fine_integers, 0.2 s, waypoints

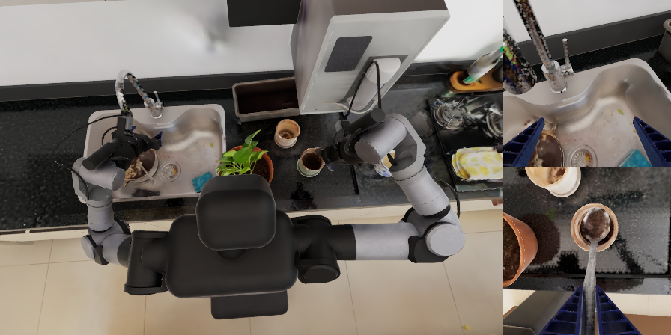R 260 -331 240, 20 16 -97, -5 -98 -17, 16. L 443 310 201, 79 -23 -56, -28 -96 -1, 103. Camera -6 -50 1058, 31 -2 -95, -7 -100 0
25965,-33051,24022,-29589,985,-2969,1556,44290,30994,20063,26431,-3919,13999,10340

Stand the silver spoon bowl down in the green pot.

25101,-32399,23834,-29667,917,-2458,0,44290,30994,20062,26431,-3919,13999,10340
